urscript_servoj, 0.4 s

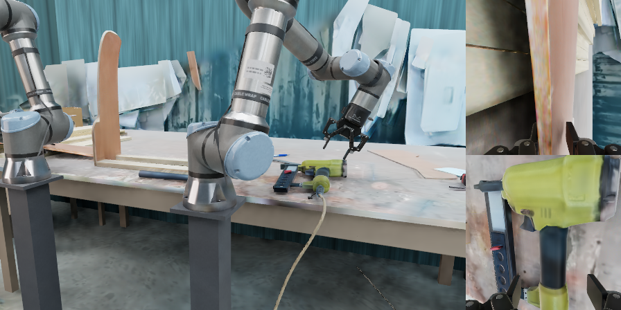R joints -123 -106 -104 -81 106 -43, 350 -655 111, -13 42 -90, 8 -90 -43, 71. L joints 9 -105 -156 -32 26 27, 337 626 47, 92 -3 -40, 39 -5 92, 31. Camera -825 -745 328, 91 35 -20, 36 -93 0
servoj([-2.1537, -1.8469, -1.8138, -1.4203, 1.8577, -0.7542]) # right
rq_move(48) # right
servoj([0.1550, -1.8404, -2.7287, -0.5545, 0.4451, 0.4770]) # left
rq_move(165) # left

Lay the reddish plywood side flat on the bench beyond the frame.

rq_move(46) # right
servoj([0.1291, -1.6854, -2.7085, -0.6824, 0.4356, 0.4220]) # left
rq_move(254) # left
